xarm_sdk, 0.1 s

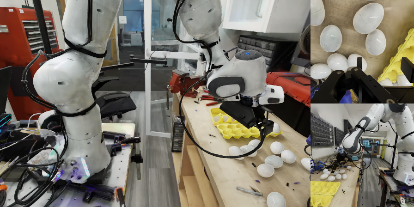R 647 73 103, 42 13 -90, -28 96 1, 64. Camera 207 -469 497, 4 89 -44, 100 -4 2
arm.set_servo_cartesian([647.3, 73.0, 102.9, 179.6, 25.8, -163.9])
arm.set_gripper_position(616)

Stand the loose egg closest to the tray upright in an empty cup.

arm.set_servo_cartesian([648.1, 73.1, 91.9, 179.7, 28.4, -162.4])
arm.set_gripper_position(619)
